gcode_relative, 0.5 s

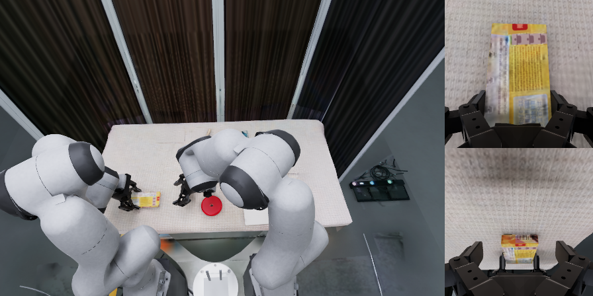R 329 146 61, 0 70 -71, -100 0 0, 85. L 329 324 15, 0 -48 -88, -100 0 0, 69. Camera -159 -43 1137, 56 -3 -83, -5 -100 0

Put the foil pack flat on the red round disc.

T2 G91 G1 X0.0 Y-0.6 Z34.6 A-0.1 B0.1 C0.0 S28.5
